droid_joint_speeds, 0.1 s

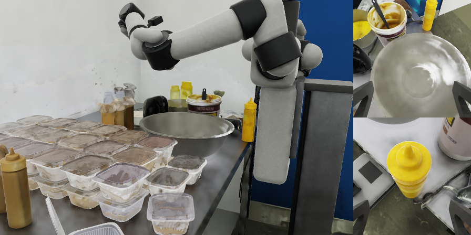R joints -6 118 -82 -76 93 -72 -73, 110 -551 182, 50 50 -71, 69 -72 -2, 89. L joints -64 11 -36 -87 19 32 -88, 448 -149 406, -37 -70 -61, -89 46 1, 87. Camera -99 957 486, 38 -89 -25, -92 -40 2

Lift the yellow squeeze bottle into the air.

[-0.08, -0.10, -0.21, -0.04, 0.27, -0.11, -0.08, 0.01, 0.00, 0.00, 0.00, 0.00, 0.00, 0.00, 0.00, 0.02]
